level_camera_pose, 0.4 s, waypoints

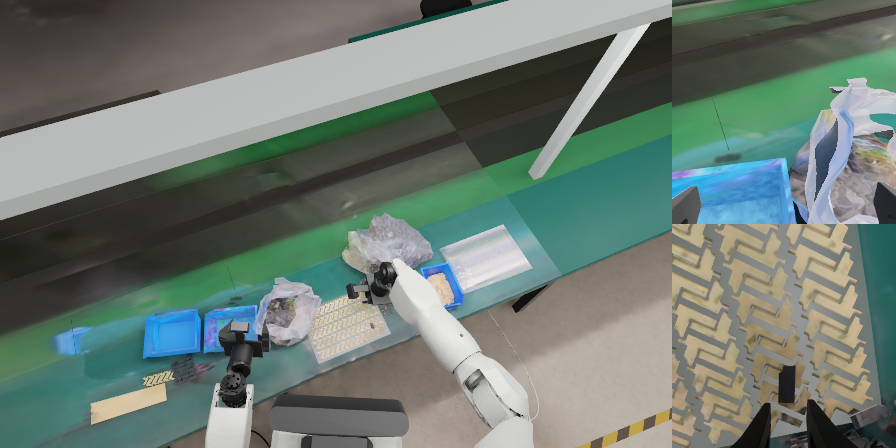R 129 1404 511, -25 97 -4, -19 -1 98, 19. L -231 1256 384, 3 38 92, 100 1 -3, 89. Camera 1430, 1 87 49, 100 -1 0
R532851378475597496481499598019 L442814346503538592600501497089

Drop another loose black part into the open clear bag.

R530853377475597496482499598020 L442813346503538593600501497089
